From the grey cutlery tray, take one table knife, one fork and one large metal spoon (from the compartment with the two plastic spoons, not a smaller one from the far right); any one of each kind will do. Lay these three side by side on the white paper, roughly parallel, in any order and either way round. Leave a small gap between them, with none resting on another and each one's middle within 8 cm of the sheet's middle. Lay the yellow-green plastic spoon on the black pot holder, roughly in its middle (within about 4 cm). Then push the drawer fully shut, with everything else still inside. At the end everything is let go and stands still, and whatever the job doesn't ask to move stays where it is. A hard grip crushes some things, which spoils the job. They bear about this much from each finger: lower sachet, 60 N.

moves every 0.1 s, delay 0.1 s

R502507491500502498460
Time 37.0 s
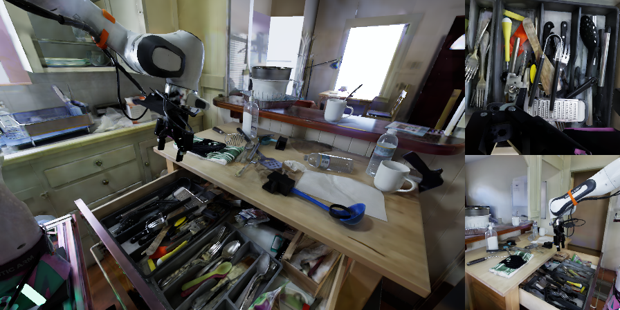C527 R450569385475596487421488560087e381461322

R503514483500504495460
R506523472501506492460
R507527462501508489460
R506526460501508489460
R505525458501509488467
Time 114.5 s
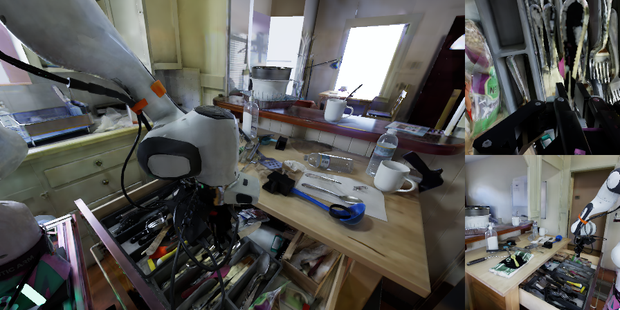C527 R495603333502600503443499582016e402464324

R525425512508519499490
R533432519510521499490
R540440525511523500490
R544457528510521501490
R545472530509519501490
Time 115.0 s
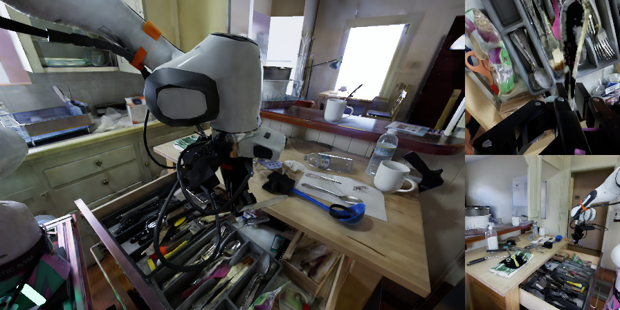C527 R506576336506599510465492593016e394462322

R545483532509517501490
R535495527507512502490
R536500528507511502490
R540501529507512502490
R545500533507513501490
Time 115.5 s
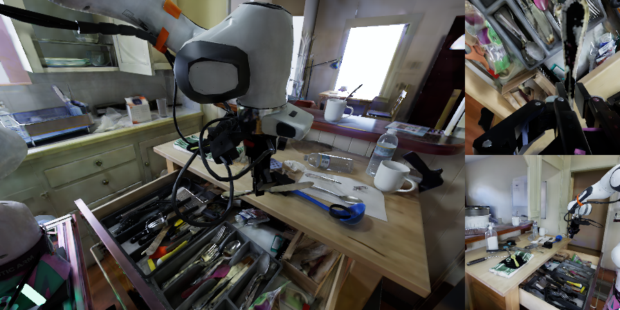C527 R518568344508598516482486597016e400464324

R537502528506510501490
R538504530507510501490
R540506531507511502490
R545506533508513501490
R538506528507510501490
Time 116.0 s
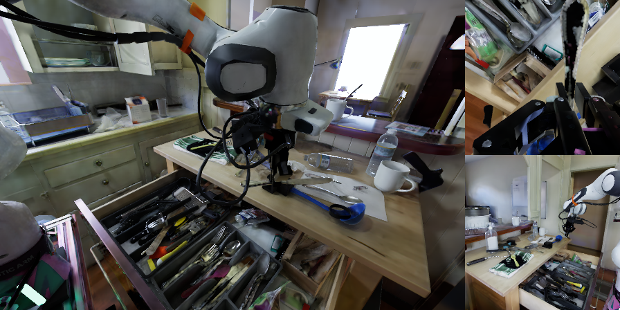C527 R530566352511598519496481598016e409467327

R539507529507510501490
R541507530507511501490
R546507534508512501490
R538507529507509501490
R539508530507509501490
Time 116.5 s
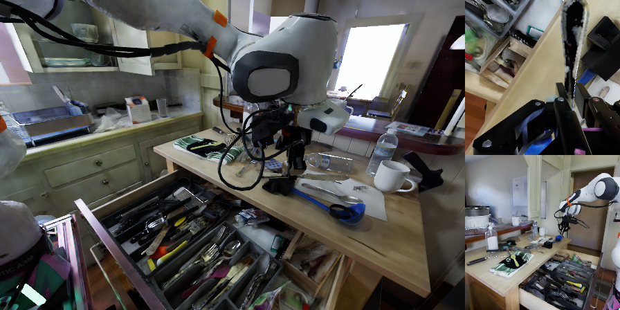C527 R543567360514596522509476597016e419472330

R541508530507511501490
R546507533508512501490
R538507528507509501490
R539508529507510501490
R542508530508511501490
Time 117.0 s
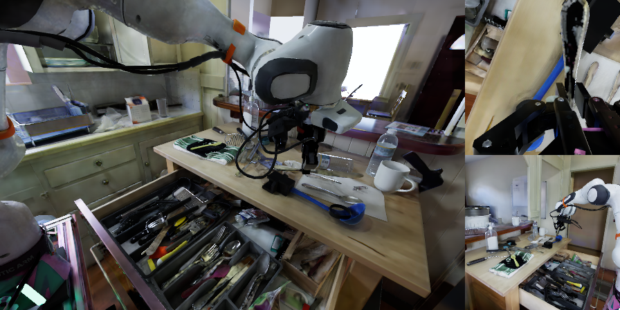C527 R555567367517595525521472594016e428479334

R546508533508512501490
R538508528507509501490
R540510529508509501490
R542512530508511501490
R547512533509512501490
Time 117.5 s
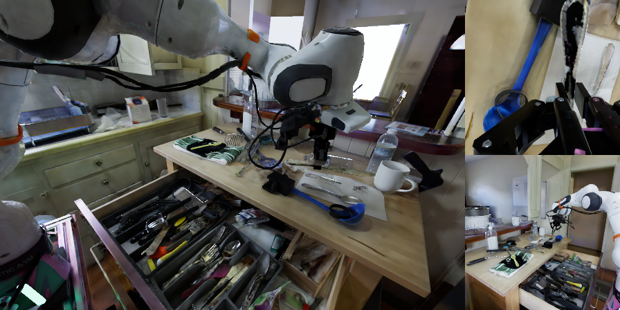C527 R567567375520594526533468589016e437488337

R539512528507509501490
R540517528507509501490
R541520529508509501490
R540521528508509500490
R538531527507508500490
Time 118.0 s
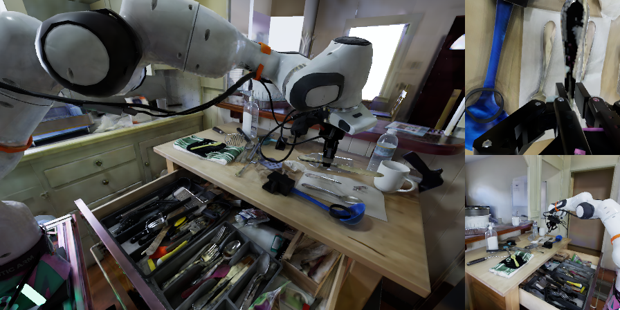C527 R579570383523593528544464583016e446501341

R535540525507507500490
R528537521506505500490
R522540517505503500490
R517539513505502499490
R514536510505501499490
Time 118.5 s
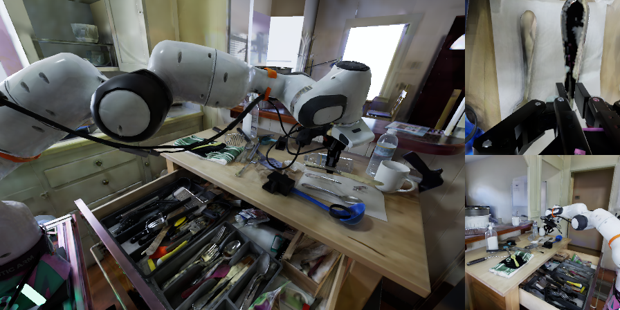C527 R587581390524593528549463579016e454519343

R512528507505501499490e510544498
R511524506505501499490e508540497
R509521505505501499490
R507521505504500500490
R505519505504500500490e505530496
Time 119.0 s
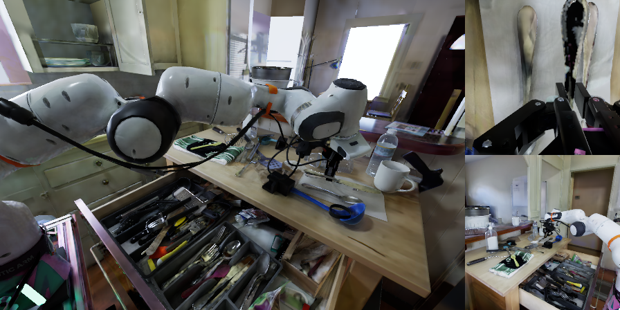C527 R589589392525592529550462578016e456530344

R505517503504501500490e504526496
R505517499504501500490
R506515496504501499490
R506516496504501499490
R506515497504501499490e502512498
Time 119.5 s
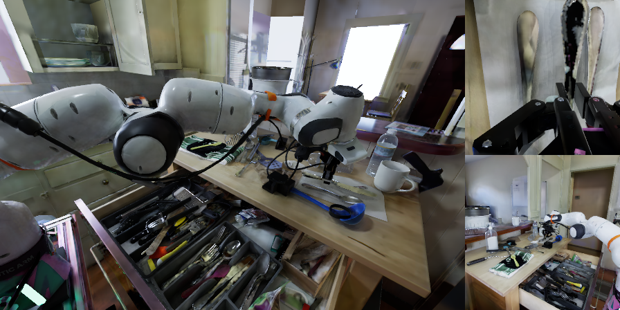C527 R589593393524593529549463578016e457535344

R506513498504501499514e502512498
R506511499504500499512
R505509501503499498512
R504509502503499499500e501509497
R502510501503499499500
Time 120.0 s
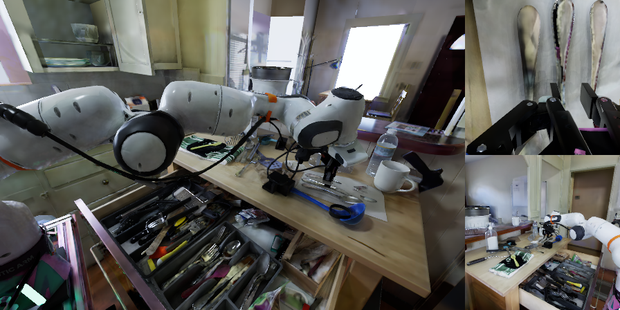C527 R590594393525592529551462577029e457536344

R503509500503499499500
R504507497e501505497
R503504497e501504497
hold
R501499502
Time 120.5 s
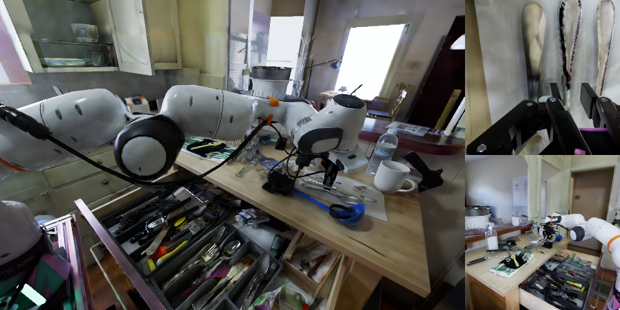C527 R591597392525591532550460577028e457537343

R500498504
R499498504
R499499502
hold
hold
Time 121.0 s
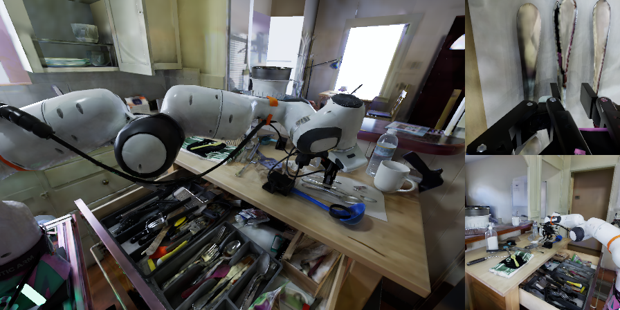C527 R591597393525591532549459577028e457537344

R499500498
hold
Re501501497
Re501501497
Re501501497
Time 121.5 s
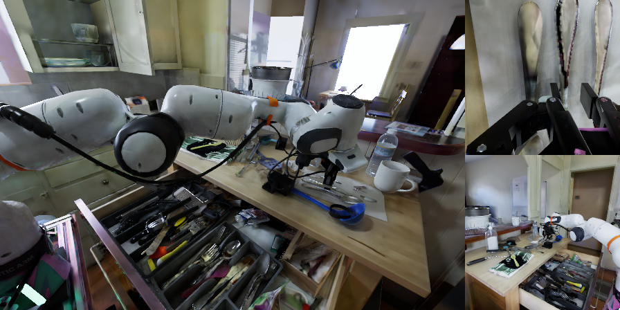C527 R591597393526591532550459576028e457537344

R498499501e501502497
R498500501e501502496
R498500500e501502496
R498500499
R499499498
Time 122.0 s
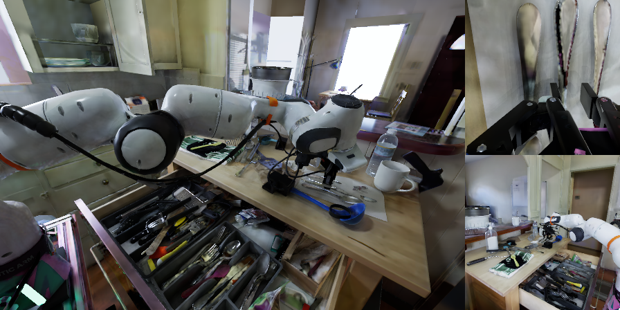C527 R591597393526591532549459577028e457537344

R500499497e502502495
R500499497e502503496
R500500498
Re501504496
Re501504497
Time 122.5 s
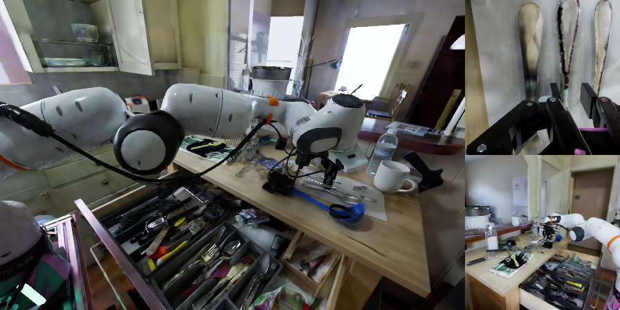C527 R591597393525591532549459577028e457536344

Re501504497
Re501504497
R499500503e501505497
R495489499e496477504
R492477494
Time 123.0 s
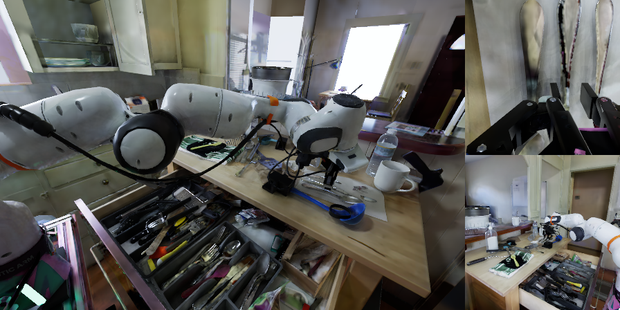C527 R591597392525591532550459577028e457535344

R486462484500499500500
R481450477499498500500
R470450468498495500472
R461455461496493501472
R455471460495491501476
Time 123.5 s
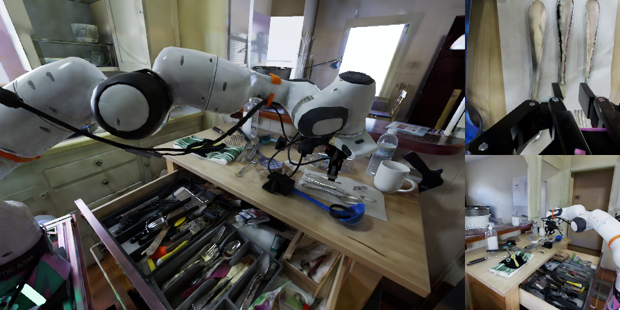C527 R587583385524592531549461578020e453518344

R453484462495490501485
R454494464494490500495
R465499475495492499500
R467502475493491499500
R468504473492490498500
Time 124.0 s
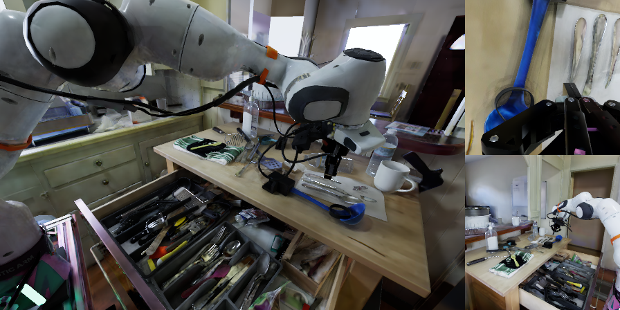C527 R574576371518594529544465583000e443497341

R467504469491489498500
R475503476492491497500
R474501474492490497500
R473501473492489497500
R471501469491488497500
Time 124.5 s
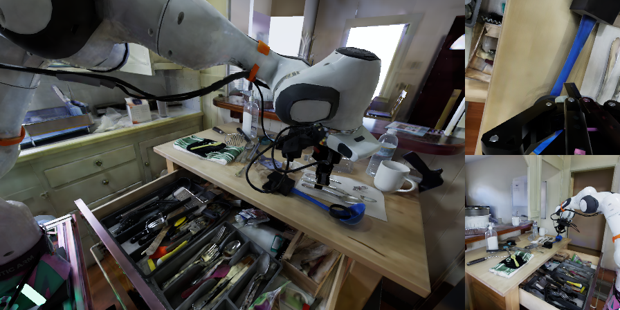C527 R563578360514596525536472589000e437488339

R478500476492490496500
R478499475492490496500
R476500474492489496500
R473501469492488496500
R480499476493490496500
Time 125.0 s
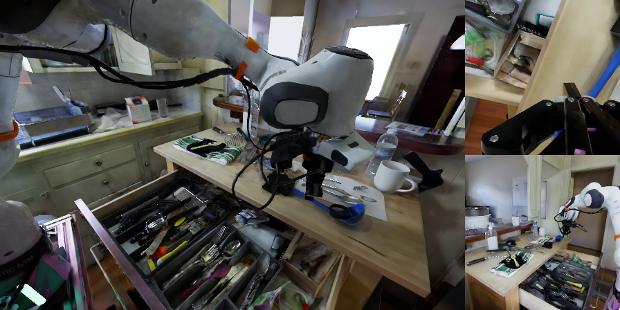C527 R552579349510597520528478593000e430481336

R479499475493490496500
R478499474492489496500
R476500470492488496500
R483499476493490495500
R482498475494490495500
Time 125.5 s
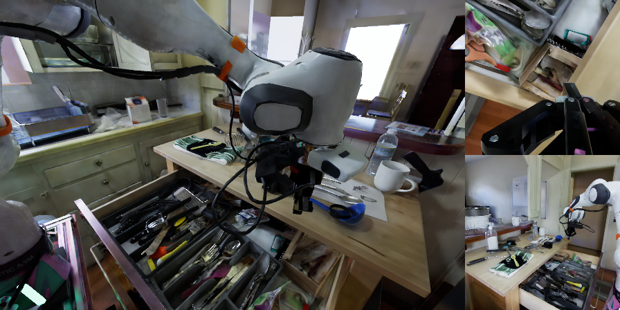C527 R541581338508598516520483596000e424475332

R480499473493489495500
R477500469493488495500
R484498476494490495500
R483497475494490495500
R482497473494489495500
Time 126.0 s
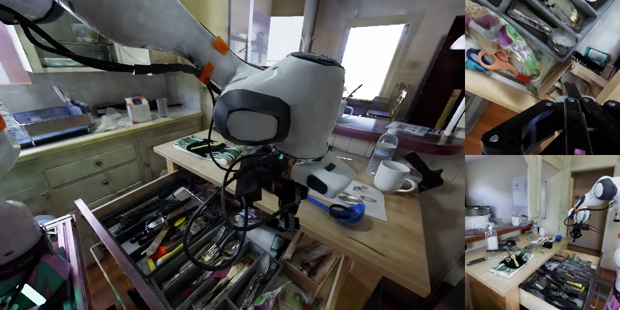C527 R530583328506599513512486598000e417471328

R479499468494488495500
R487497473494490495500
R486497472495490494500
R485497471494489494500
R481499467494489494500
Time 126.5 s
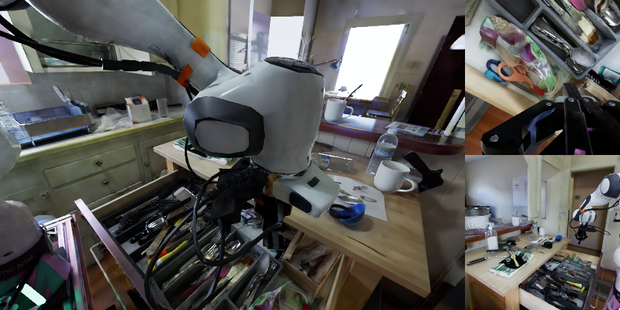C527 R520585319505599511504489599000e410467324

R487497473495490494500
R486497472495490494500
R485497470495490494500
R482498465495489494500
R489496471495491494500
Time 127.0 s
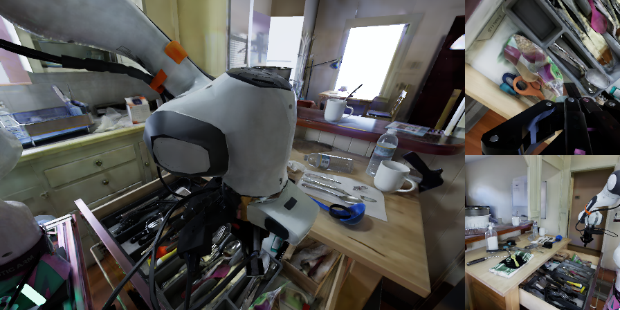C527 R509589309504599510496491599000e404465320

R488496470495491494500
R487496469495490494500
R484498465495489494500
R491496470495490494500
R489495468495490494500
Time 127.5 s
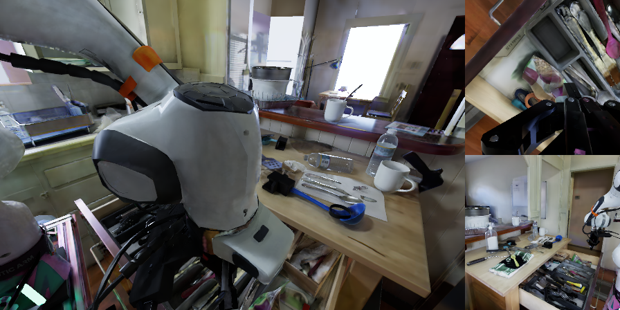C527 R498592299504599509489491599000e398463316

R488495467494490494500
R484497462494490494500
R491495468494491494500
R490496467494491493500
R490498465494490493500
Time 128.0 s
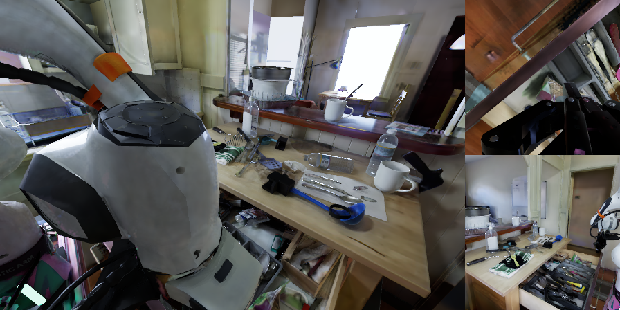C527 R487595290503600509482492598000e392462313

R486500461494489493500
R492498466494491494500
R492503467494491494500
R493508467494490494500
R491514465494489494500
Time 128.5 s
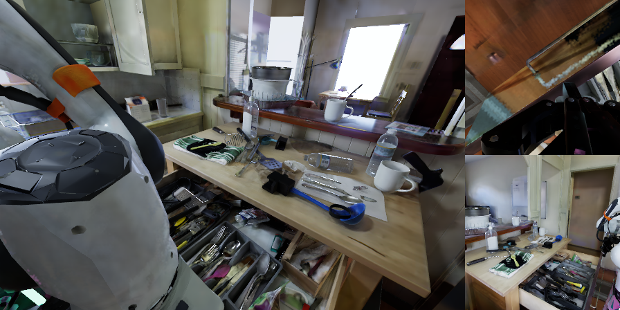C527 R477599282504600508475493596000e388462311

R492523465494490494500
R496530467494491493500
R502530471494492494500
R507535474493492495500
R511539477493492496500
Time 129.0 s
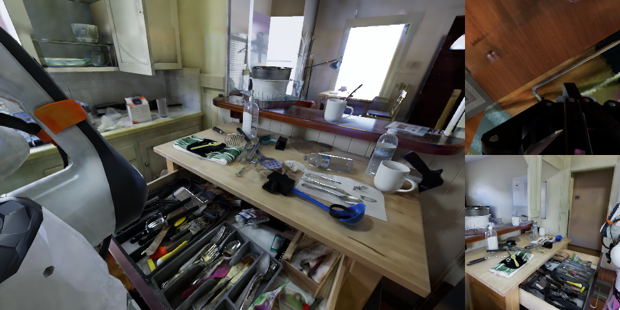C527 R468610276508599510467493594000e392463310

R514538479492492496500
R516539480492492498500
R518537480492492498500
R520533479492493498500
R520528478493494498500
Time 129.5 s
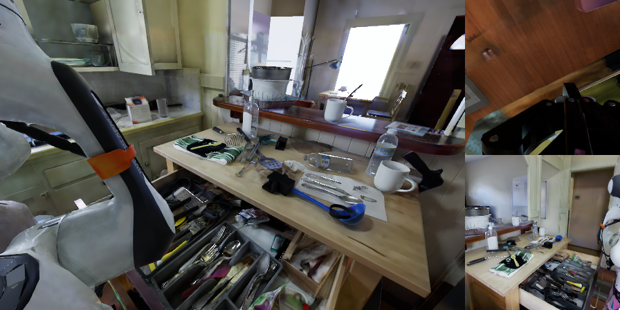C527 R466624277511599511463494593000e409467315

R521521479494495498500
R521517481494495498500
R522514482494495497500
R522512483494495497500
R521512484495495497500
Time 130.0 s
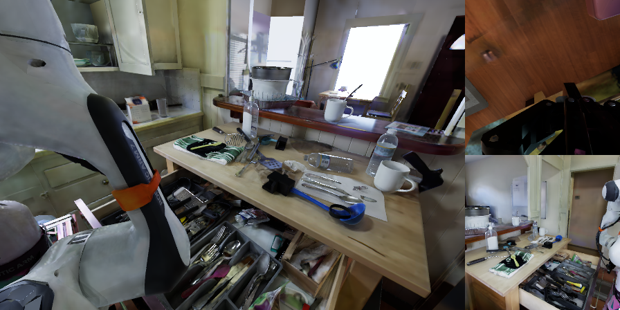C527 R466631275510599510461495592000e419472315

R521512484495496497500
R520512484495496498500
R520511485495496498500
R520508485495496498500
R520505486495496498500
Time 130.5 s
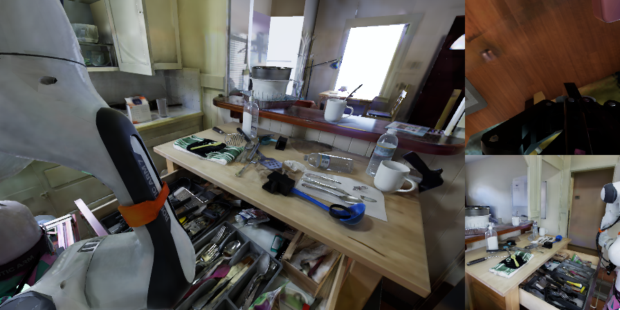C527 R466635275511599510460495592000e423474314

R520503485495496498500
R520502486495496498500
R520502486495496498500
R520502486495497498500
R517502488496497498500
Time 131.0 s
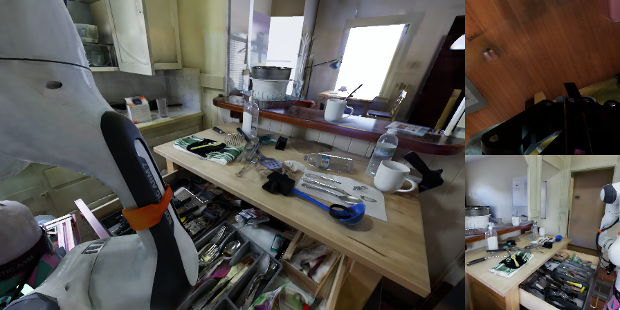C527 R467635274511599509459497591000e424475314

R511503492497498499500
R505502495
R501501498
hold
R499498501
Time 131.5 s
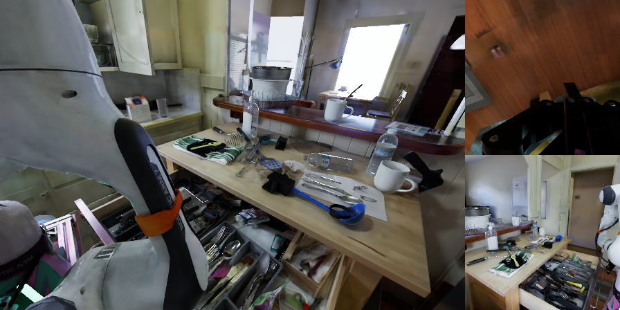C527 R471636271512599506457500590000e427477313

R499498502
R499498502
R499498502
R499498502
R499498501
R499498501
R499498501
R506498510
R513498518501499498500
R520498526
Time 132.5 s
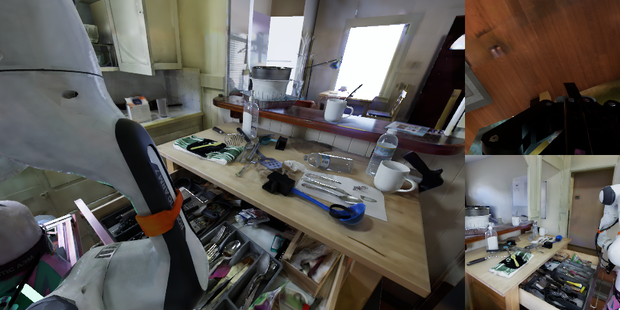C527 R471636272513599506457500590000e427477313

R524498529501499497500
R528498531501499497500
R536498542504499496500
R546498553505497495500
R555498565507496493500
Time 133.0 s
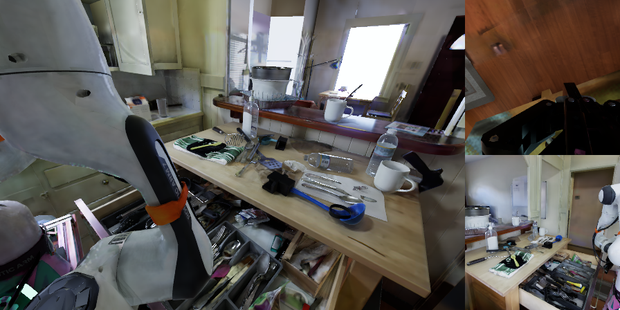C527 R473636275514599503458503591000e427477314

R554498563508495494500
R550498559508495494500
R550498559509495495500
R553498562509496494500
R547498556508497495500
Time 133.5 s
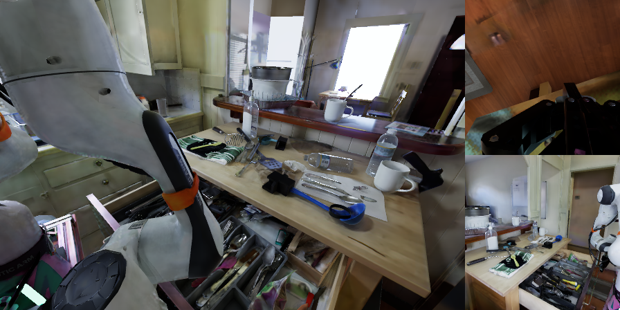C527 R479636282517599504456504590000e428477317

R552497562509497494500
R547497556508497494500
R548497557508496494500
R553497563508495494500
R548497558508496494500
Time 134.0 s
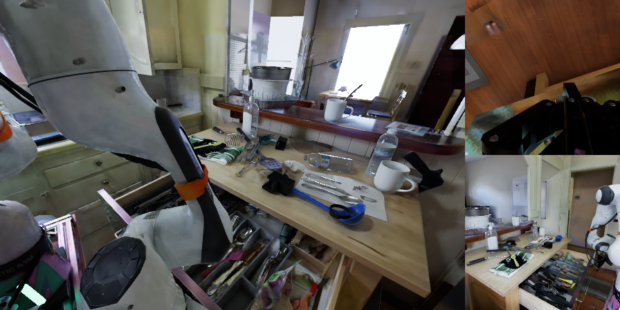C527 R485636289520598506455503589000e429478318

R554497564508496493500
R549497558508496494500
R549497559508495494500
R553497564508495494500
R549497559508496494500
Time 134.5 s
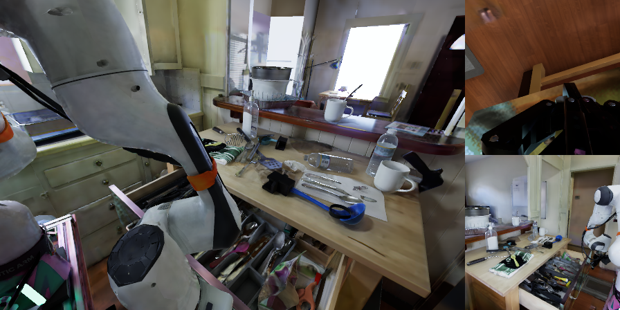C527 R491636297522597508454503589000e430479320

R554497565508496493500
R549497559508496494500
R549496559508496494500
R553496565508495493500
R548496559508496494500
